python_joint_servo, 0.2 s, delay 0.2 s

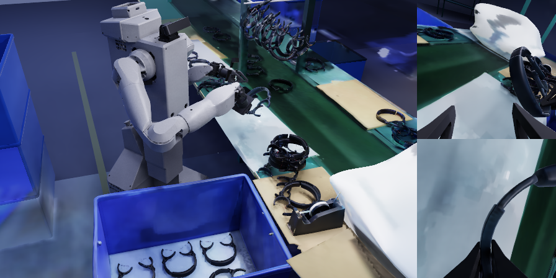R joints -69 -32 74 109 7 4 64, 476 138 176, -2 60 -80, 22 78 58, 10. L joints -40 6 31 -155 49 34 -1, 345 327 242, 100 -5 -7, -3 -94 34, 57. Camera 1239 -1330 1128, -47 68 -56, 83 56 0
right.servo_j([-1.202, -0.553, 1.298, 1.908, 0.125, 0.073, 1.120])
right.gripper.move(0.010)
left.servo_j([-0.698, 0.100, 0.533, -2.702, 0.851, 0.587, -0.014])
left.gripper.move(0.057)

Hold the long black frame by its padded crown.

right.servo_j([-1.127, -0.721, 1.273, 1.925, 0.312, 0.401, 0.866])
right.gripper.move(0.000)
left.servo_j([-0.638, 0.167, 0.419, -2.616, 0.974, 0.643, 0.128])
left.gripper.move(0.058)
